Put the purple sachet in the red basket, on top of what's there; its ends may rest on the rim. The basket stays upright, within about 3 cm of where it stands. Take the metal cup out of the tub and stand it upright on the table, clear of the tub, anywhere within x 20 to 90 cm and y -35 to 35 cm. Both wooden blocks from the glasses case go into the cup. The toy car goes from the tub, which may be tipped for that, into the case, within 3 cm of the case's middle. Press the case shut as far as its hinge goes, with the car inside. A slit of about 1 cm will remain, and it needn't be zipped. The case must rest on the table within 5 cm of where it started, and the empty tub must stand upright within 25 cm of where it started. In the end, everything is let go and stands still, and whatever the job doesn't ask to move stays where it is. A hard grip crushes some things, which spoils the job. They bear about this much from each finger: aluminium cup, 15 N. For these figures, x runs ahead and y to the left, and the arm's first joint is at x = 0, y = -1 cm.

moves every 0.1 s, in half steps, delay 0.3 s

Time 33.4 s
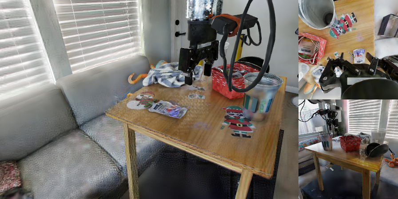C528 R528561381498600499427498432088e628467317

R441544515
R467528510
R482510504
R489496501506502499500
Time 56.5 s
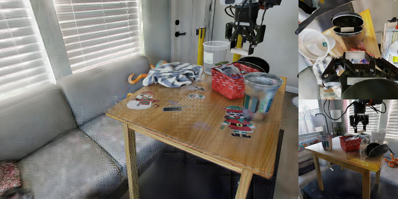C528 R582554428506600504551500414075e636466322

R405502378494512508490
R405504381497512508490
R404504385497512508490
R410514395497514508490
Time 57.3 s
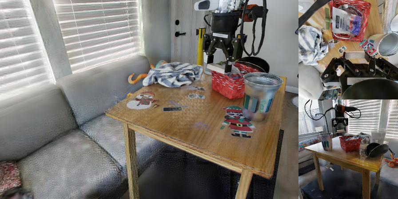C528 R549557394497600497544499410075e637466314

R470608464
R479600478
R483586487
R486566492
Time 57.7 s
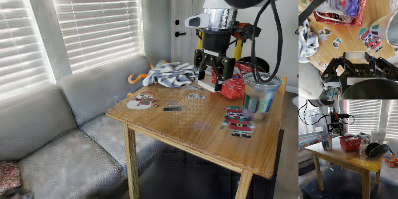C528 R542570385495600497543499410075e635466314

R489550494
R491528495
R492514497
R492502497
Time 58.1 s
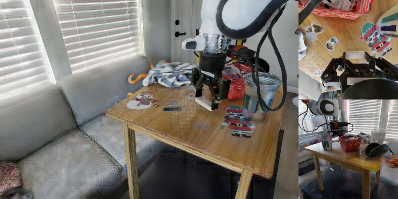C528 R541582383495600496542499409075e631466318

R492498497
R492498497
R492498497
R494498498
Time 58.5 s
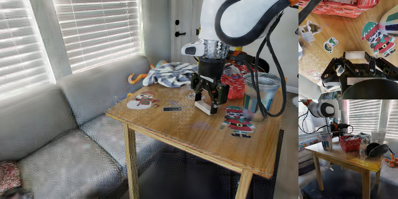C528 R541584383495600496542499409075e630466319

hold
R499500504
R502500507
R502500507
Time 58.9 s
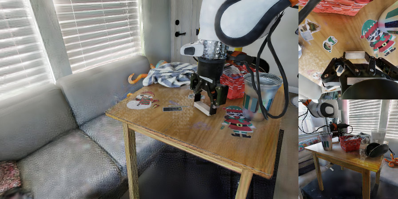C528 R540584382495600496541499409075e630466319

R501500506
hold
hold
hold
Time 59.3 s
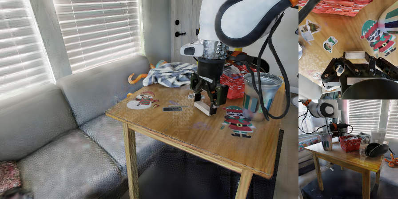C528 R540584383495600497541499409075e630466319

hold
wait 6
R501498498500500500514
R501498498500500500514
R501498498500500500514
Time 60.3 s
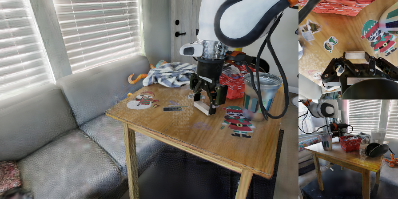C528 R540584383495600497541499409075e630466320

R501498498500500500508
hold
hold
hold
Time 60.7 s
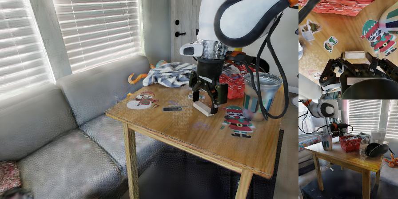C528 R540584383495600497541499409088e630466320

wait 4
R505476504
R509454507
R519410518
R529374525
R545364537
R554368547
R574402565502494497500
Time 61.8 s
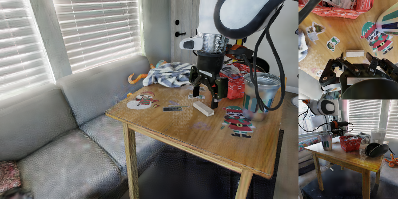C528 R541576385496600497540499408088e632466317

R586432582502490494500
R599468597503488490500
R606488608503486490500
R609500615503486490500
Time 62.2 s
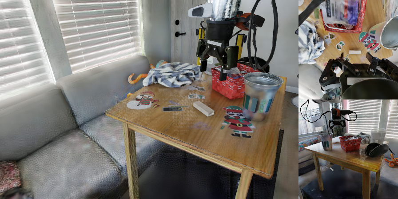C528 R549557394496600499540500408088e638466314

R609504617503486490500
R605506619501484488500
R604506621501484488500
R603506622501484488500
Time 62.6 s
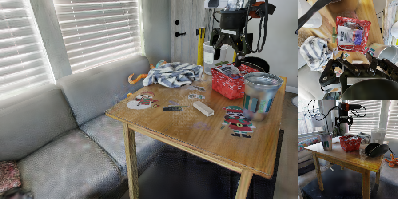C528 R567555410501600502544501410088e639466315

R603506622501486488500
R600510623500486490500
R600514623500486490500
R591526618499488494500
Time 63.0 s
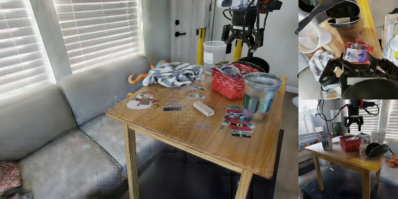C528 R584555427506600505549501413088e638466321

R583536612498492496500
R560536592498494499500
R542532573500494500500
R518522549500494500500
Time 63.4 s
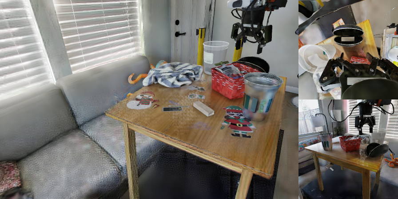C528 R600557443510599505552499415088e636467328

R501512531502494501500
R494506521502494501500
R495504516502494501500
R495504514
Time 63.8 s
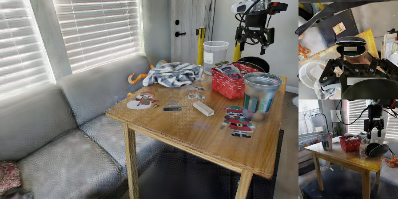C528 R606561450511599505553498415088e634468334

R496506512
R497506510
R497506508
R498504506
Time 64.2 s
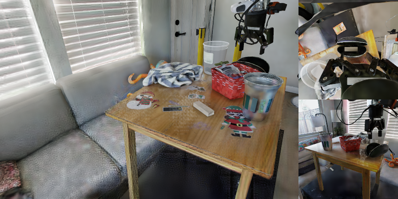C528 R606561451511599505554499416088e634468335

hold
hold
hold
hold
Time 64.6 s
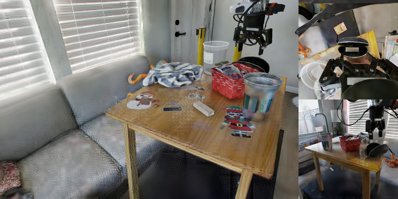C528 R605561452511599506555499416088e633469336

hold
R498500496
hold
hold
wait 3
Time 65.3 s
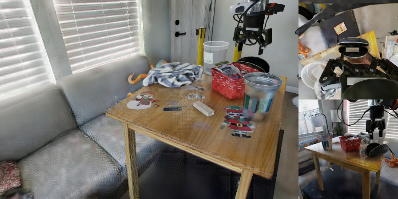C528 R605561453511599506555499416088e633469336

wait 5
R501520498498500503500
R501540498495502506500
R503568500494502511500
R505588506492502514500
R507586508494502511500
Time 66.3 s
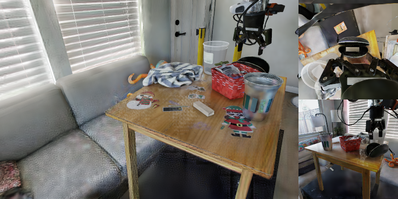C528 R605562452509599505555499416088e633469337

R507576508495502506500
R505560506
R502550504
R502544501
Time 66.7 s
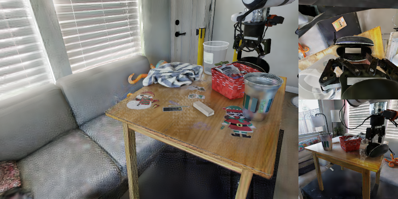C528 R605574452503600501553499415088e633470340

R503542500
R503530500
R503520502
R503512502
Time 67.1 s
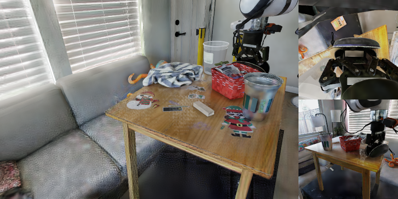C528 R605580452503600500553498415088e632471343

R503508502
R503508502
R502508501
R502508501
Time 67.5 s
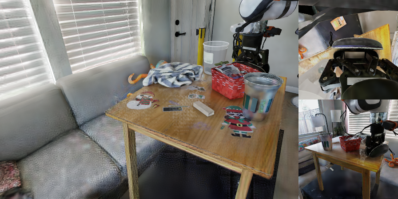C528 R605582452503600500553499415088e631471344

R502506501
hold
hold
hold
hold
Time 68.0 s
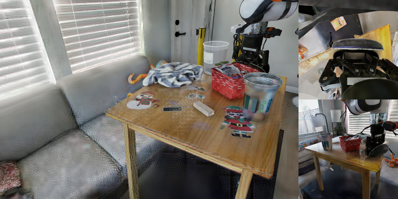C528 R606583452503600500553499415088e631471344

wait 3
R498498499500500500460
R498498499500500500460
R500498500500500500460
R500498500500500500460
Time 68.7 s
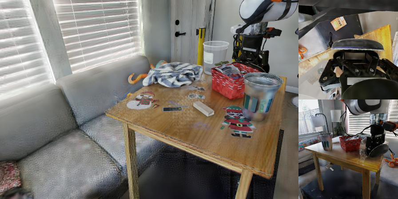C528 R606583452503600500553499415086e631472344

R500500500500500500460
R500500500500500500460
R500500500500500500460
hold
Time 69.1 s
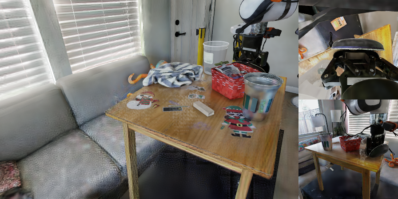C528 R606583452503600500553499416075e631472344

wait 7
R502478501
R502456501
R503412502
R506374499
R508346496
R509336495
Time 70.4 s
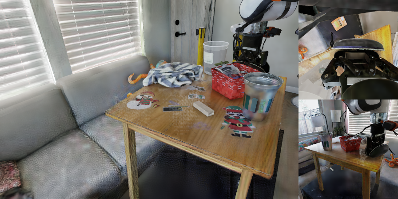C528 R605580453502600501553500415075e632471343

R492364474500500497490
R476396456499502494490
R448444424500504490490
R425476401500508487490
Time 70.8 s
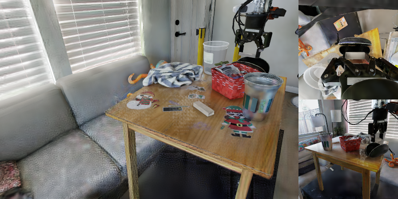C528 R605558454501600502553501416075e634469337

R413498384501510486490
R413508374504510485490
R420508372504512485490
R426506374505512486490
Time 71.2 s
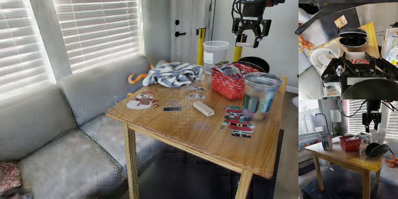C528 R593552443502600502553500415075e635467330

R427504378508512486490
R428504381508512486490
R427504382510512487490
R427504385510512487490
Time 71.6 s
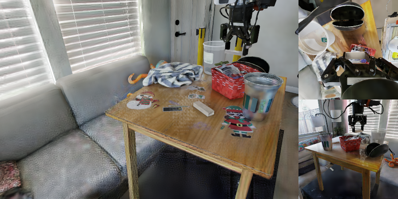C528 R576554425506600501550498413075e635466323

R427504388510512487490
R428504391508512486490
R434510399508512486490
R438514407509514485490
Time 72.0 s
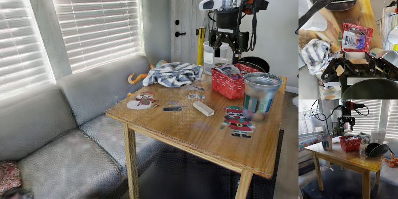C528 R560555407509600503547498412075e635466318

R447540421508512486490
R450566431507510488490
R464588455506508489490
R474600475506506492490
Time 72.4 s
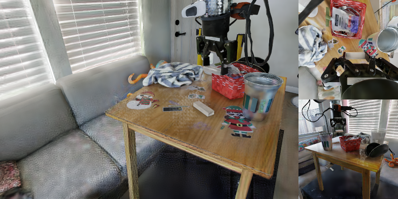C528 R547558390513599505543498410075e633466316

R486594492506504495490
R493586499505504496490
R498566506507504498490
R499550507507504498490
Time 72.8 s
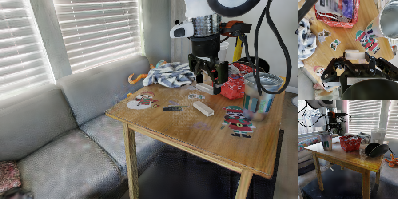C528 R542571382516599504542497409075e629467319

R502528507508502496490
R502514507508502496490
R502504507508502496490
R502502507507502498490
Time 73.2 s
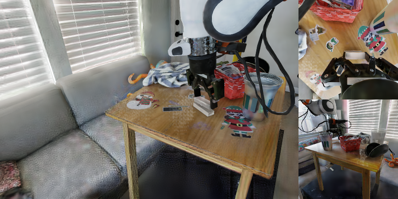C528 R541580382516599503541496409075e626467322

R502502507507502498490
R502502507507502498490
R504502505507502498490
hold
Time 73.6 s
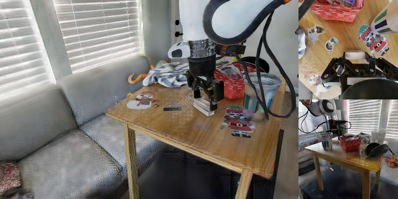C528 R541580382516599504541497409075e626467322

hold
hold
hold
hold
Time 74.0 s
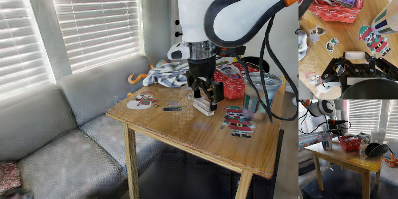C528 R541581383517598507541499409075e626467322

R502498501500500500514
R502498501500500500513
R502498501500500500513
R500498500500500500508
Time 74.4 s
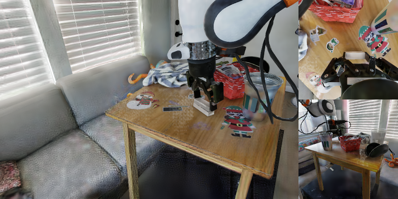C528 R541581383517598507540499409075e626467322

hold
hold
hold
hold
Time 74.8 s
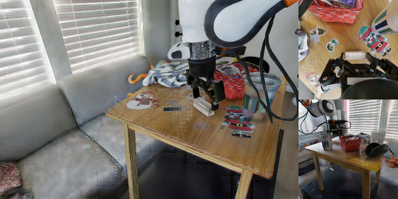C528 R541581383517598507540500409088e626467322

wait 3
R500476500
R500454500
R499438504496512495462
R499428504493526489462
R496444505489550481465
R492464504487570475475
R483488502482582471485
R475504503479588468495
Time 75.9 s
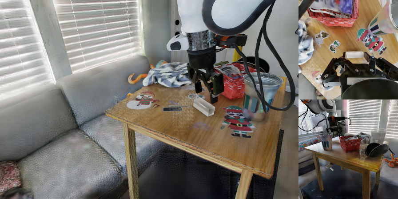C528 R542572384521598506531499405066e625468323

R469512507476592469500
R468512508477594467500
R469510511477594467500
R470508510477592467500
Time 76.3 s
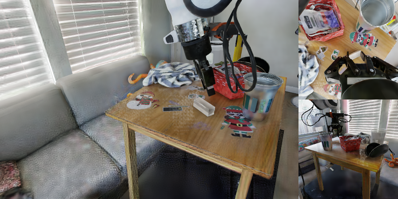C528 R543569385534594489488493401050e619471331

R468504508477592467500
R469502507477592467500
R469500507479584468500
R472500506482578471500
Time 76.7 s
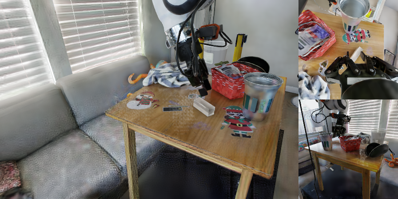C528 R542571387537586465442492419050e611477344

R475498503486560476500
R478498498486546482500
R482494494489528489500
R485494491491514493500
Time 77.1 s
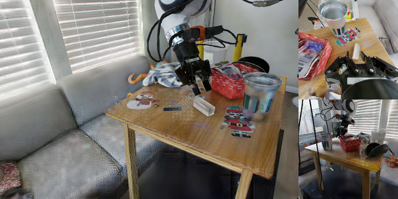C528 R541572389529579446414497449050e607483352

R486492489492508494500
R487494490492504497500
R487494490492502497500
R489496489492502497500
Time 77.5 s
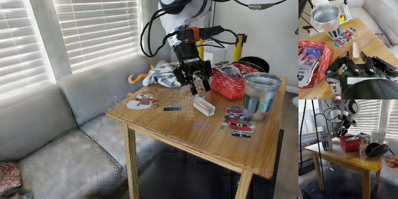C528 R540572390526577442409500459050e607484354

R489498491494502498500
R491502495
R496502499
hold
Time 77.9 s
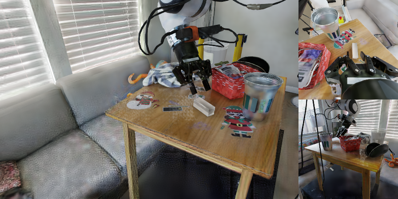C528 R539571389526575440408499460050e606485355

hold
hold
hold
hold
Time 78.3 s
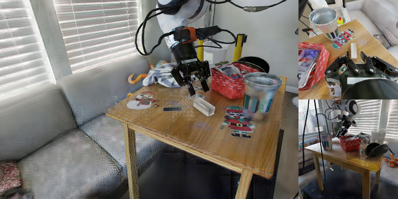C528 R538572388526575439408499460050e605486356

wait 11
R500516497494500498500
R498532496489502494500
R497546498489502494500
R494558501491502495500
R493560502494502498500
R492556504
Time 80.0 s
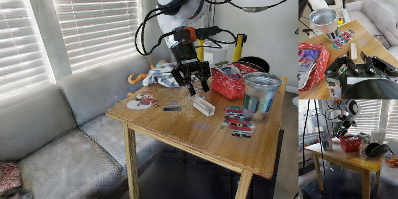C528 R539573388527573437408500460050e604487356

R491540505
R491528505
R491518505
R491516505
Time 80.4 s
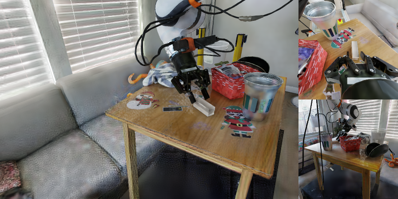C528 R539580387528571435408500461050e603489358

R492514507
R492514507
R494514505
R495512504
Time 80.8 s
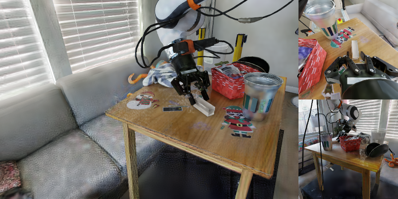C528 R539580387528571435408500461050e602490359

R497508500
hold
hold
hold
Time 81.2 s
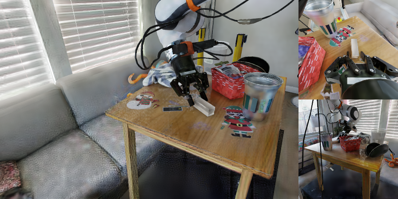C528 R538582388527571435408500461050e602490359

R499496502
R499496502
R499496502
hold
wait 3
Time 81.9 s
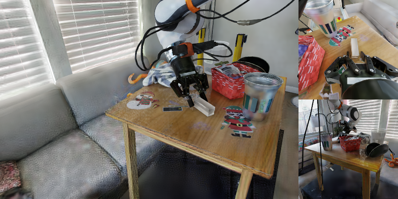C528 R538582388527571435408499461050e602491359

R500498500500500500460
R503498500500500500460
R503498500498500499460
R503500500498500499462
R503500500498500499472
R503500500498500499475
